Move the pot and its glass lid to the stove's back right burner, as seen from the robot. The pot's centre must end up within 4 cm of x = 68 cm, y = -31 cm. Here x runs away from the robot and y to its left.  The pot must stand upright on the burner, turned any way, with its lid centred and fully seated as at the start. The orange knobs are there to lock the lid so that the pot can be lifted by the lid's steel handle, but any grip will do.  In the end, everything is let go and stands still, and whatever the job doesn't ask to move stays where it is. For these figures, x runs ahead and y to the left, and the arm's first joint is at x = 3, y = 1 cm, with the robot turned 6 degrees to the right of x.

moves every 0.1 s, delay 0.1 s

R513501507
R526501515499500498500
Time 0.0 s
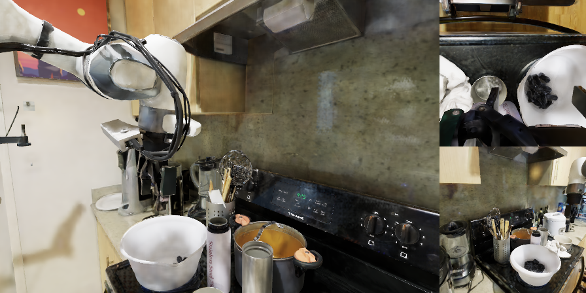C508 R457549374485599506439486578079e377463293

R530501517
R539500521
R545501523498500497500
R550500525498499497500
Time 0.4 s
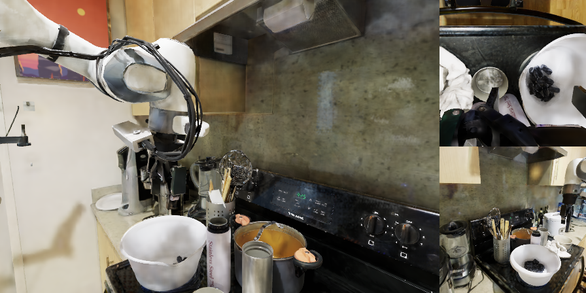C508 R463550378486599506440487579079e381461297

R553501526498499497500
R555502526498499497500
R556503526497499496500
R556504526497499496500
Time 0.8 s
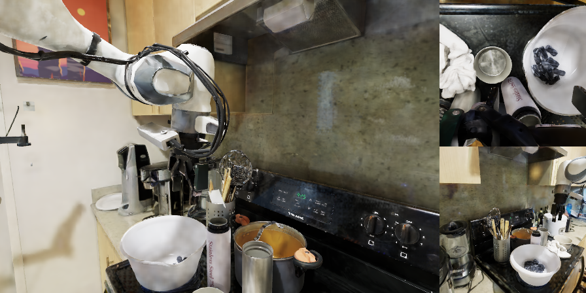C508 R476551386489599506440489579079e392459307

R555504526497499496500
R555504526498499496500
R555504525498499496500
R556505525498499496500
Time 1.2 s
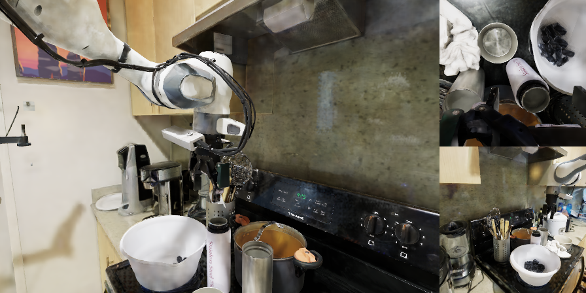C508 R489553393492600504440492580079e403459316

R556506525497498496500
R556508525497498496500
R556509525497498496500
R556510525498499496500
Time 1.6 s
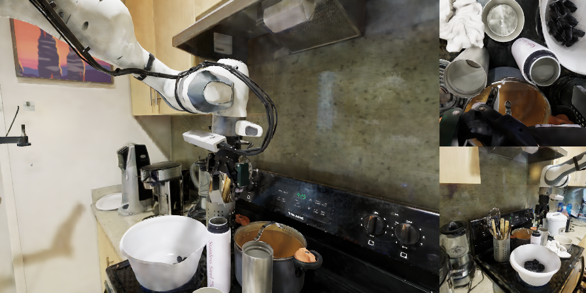C508 R500555399495600503440495580079e411461324

R556512525498499496500
R555514525498499496500
R552514523498498496500
R542510518498498497500
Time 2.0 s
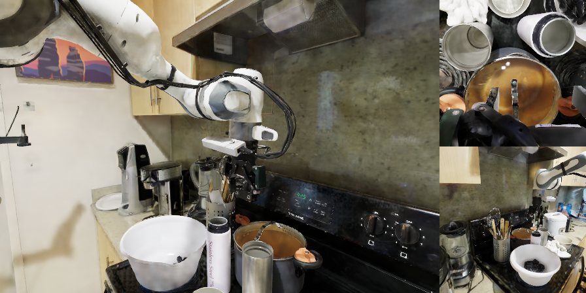C508 R514560407498600502440497580079e422466333

R537510515498498497500
R532509512499498498500
R529508510
R526507509
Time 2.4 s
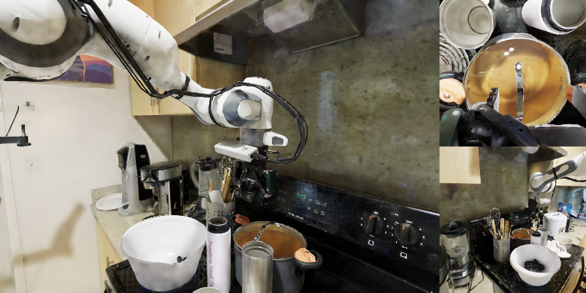C508 R521564411499600501440498580079e428470339

R523506508
R520504507
R518503506
R517502506
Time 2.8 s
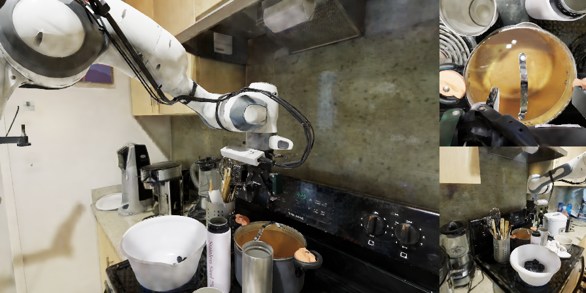C508 R525566413499600501440499580079e431473342

R517502505
R516502505
R513501504
R511499503
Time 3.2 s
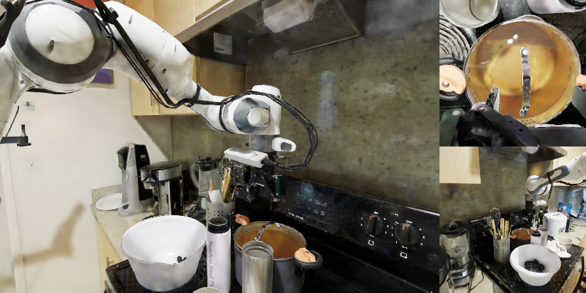C508 R528568414500600501440499580079e433474343

R509498502
R508497502
R507497501
R506497501
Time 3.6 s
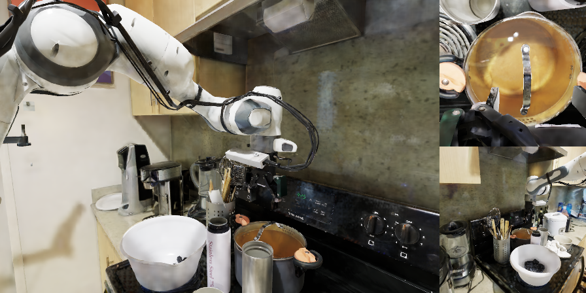C508 R528568414500600501440499580079e434475344

R505497500
R503498500
hold
hold
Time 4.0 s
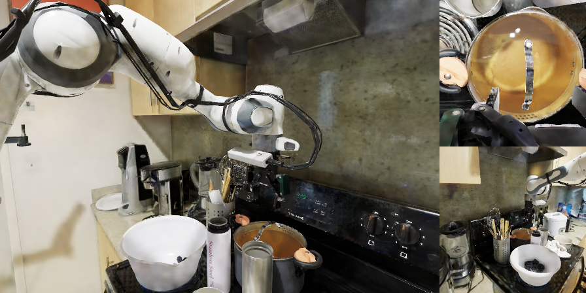C508 R530567414500600501439500579079e435475344

R498500500
R498500500
hold
hold
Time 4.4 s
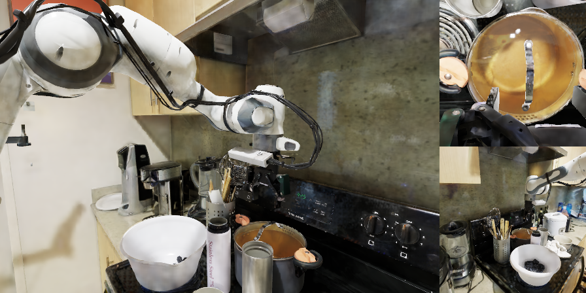C508 R530567414500600500439499579079e435476345

hold
R503513505
R508527510
R509529511
R512538513
R514542513
R512536512
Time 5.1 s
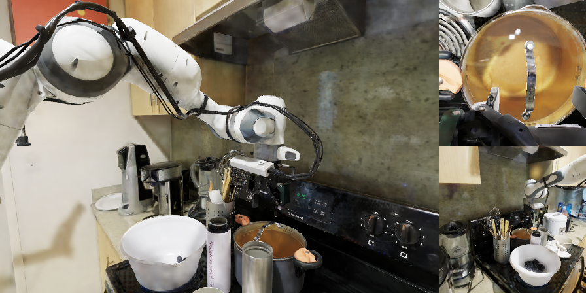C508 R531577416498600499438500579079e438480347

R510533510
R509530509502501498500
R507524507502501498500
R506519506503501498500
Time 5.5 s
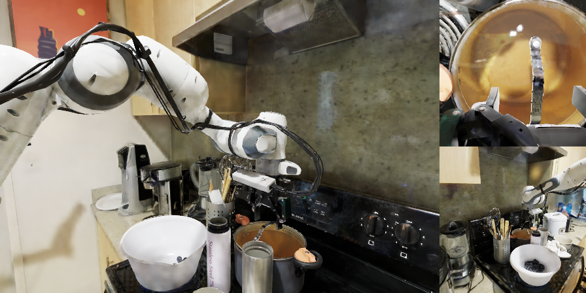C508 R533587418499600498438501579079e441483350

R505511506503501498460
R504505505503501498460
R503502505503501499460
R503500504503501499460
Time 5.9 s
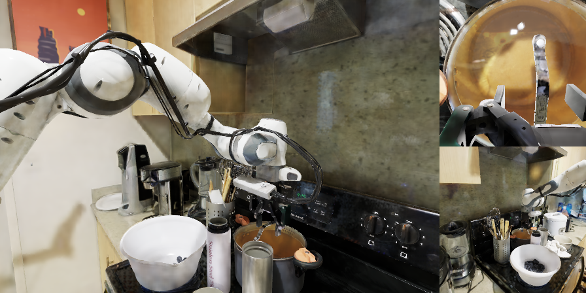C508 R533590418499600498439501579059e442485351

R503500504502501499460
R503500504502501498460
R502501504502500499460
R501501502501500499468
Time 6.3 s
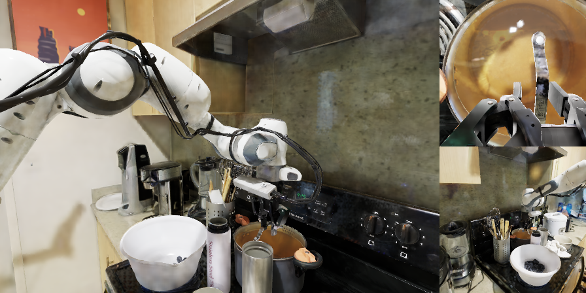C508 R534590419500600500439500579024e442485351

R500502500501500500477
R500502499500500500485
R500502499500500500487
R500502499500500500487
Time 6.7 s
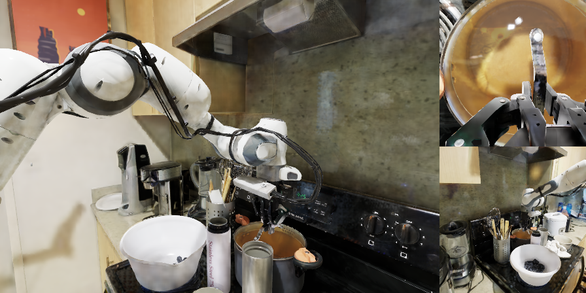C508 R534590419500600500439499579013e443485351

R500502499500500500487
R500502499
R500502499
R500502499
R500502499
R501497499
R502492500
R504483501
R507473503
R511459504
R514444505
R519431505
R521420506
R518426507
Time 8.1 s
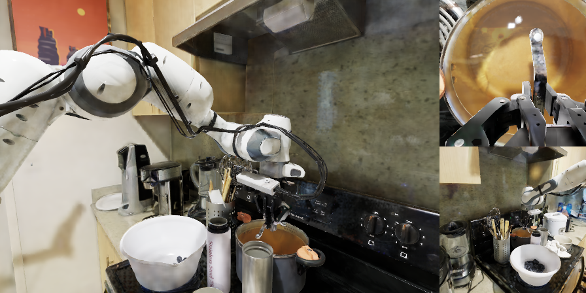C508 R537584419498600500439499579013e443486351

R513437507
R508451506
R504459506
R502462505
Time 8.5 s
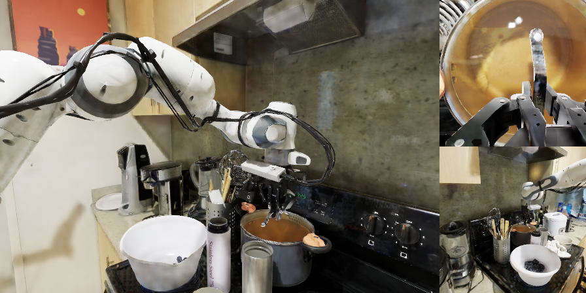C508 R539578419498600500439499579013e444486350

R503464505
R502470504
R499480501
R497490498
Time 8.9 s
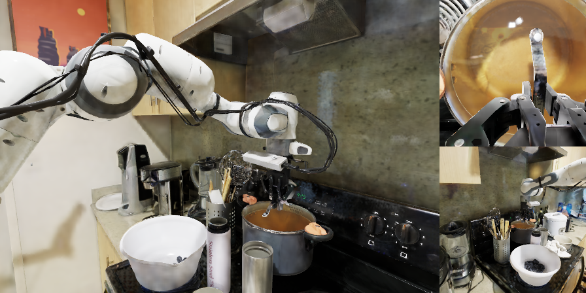C508 R541570421499600501439499579013e444486350

R496499497
R497503496
R498504496
R499504497
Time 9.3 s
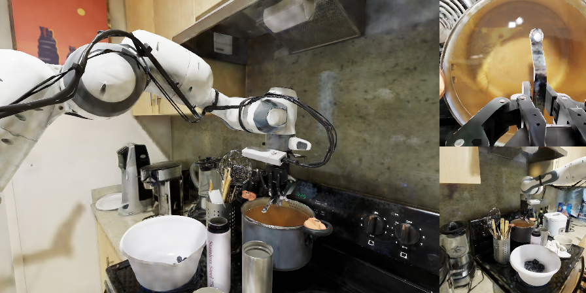C508 R540568421499600501438499579013e444486350

R499503497
R500502498
hold
hold
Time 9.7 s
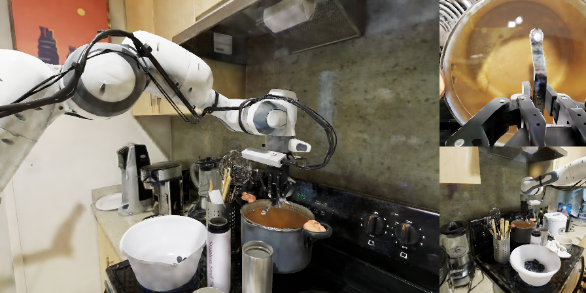C508 R540569420499600500439499579013e443485350

R501498501
R501498501
hold
hold
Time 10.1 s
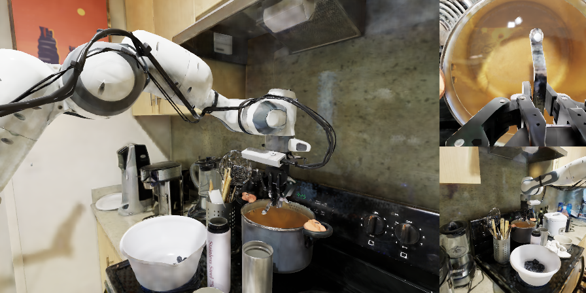C508 R540569421500600500439500579013e443485350

hold
hold
hold
hold
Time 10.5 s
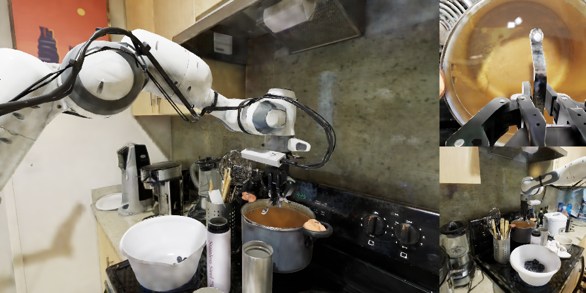C508 R540569420500600500439500579013e443485350

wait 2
R505500495
R509500490
R518499479
R525499470
R531499462
R533499458
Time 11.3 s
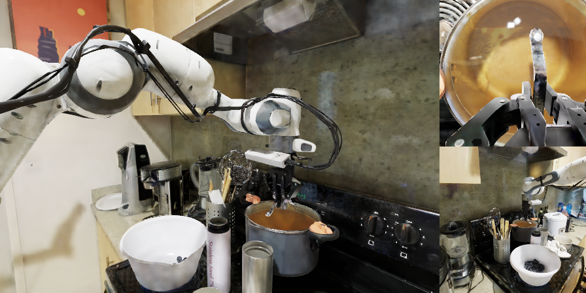C508 R545569414500600500441501581013e444485348

R529499465
R527499467501497501490
R526499469501497501490
R523499475502497501490
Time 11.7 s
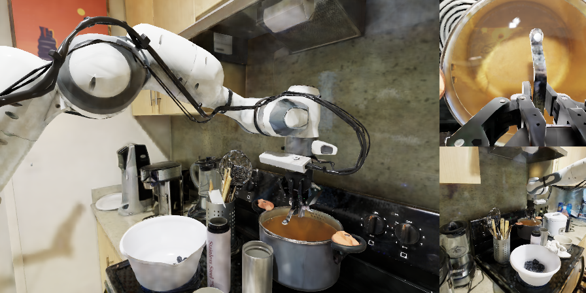C508 R552569402501600499441501581013e447485345

R523500472502497501490
R524501468502497502490
R521502472502497502490
R519507469502497502490
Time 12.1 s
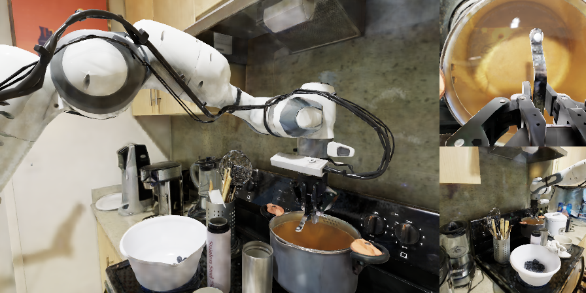C508 R558569391502600498441502581013e449485342

R517512467502497502490
R513513473502497502490
R510525478503497502490
R508532484503498502490
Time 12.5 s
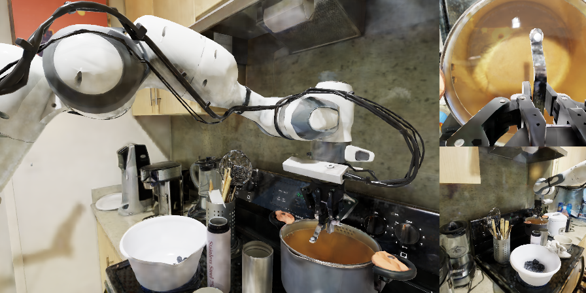C508 R562570380501600497441503580013e450485339

R506536490503498501490
R505531495504498502490
R504527499504497501490
R504522501504497501490
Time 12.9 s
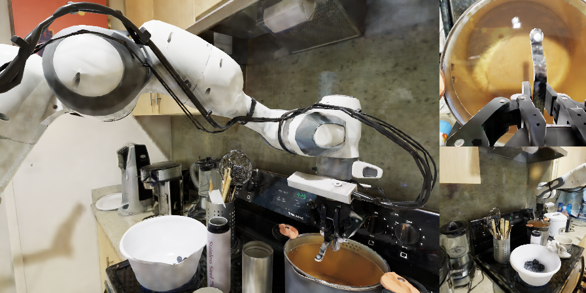C508 R562579376501600497441503580013e451486338

R505519502504498501490
R504517503504498501490
R504516503504498501490
R504513503504498501490
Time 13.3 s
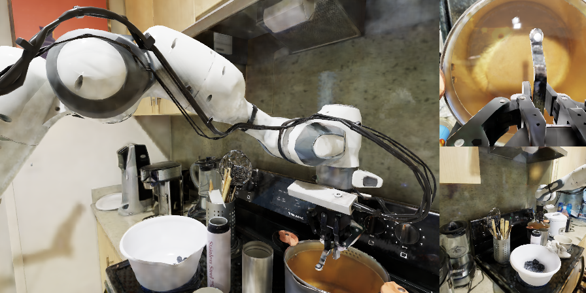C508 R563583376501600497440503580013e452487338

R504513503504498502490
R504513503504498502490
R504514503504498502490
R505513503503498501490
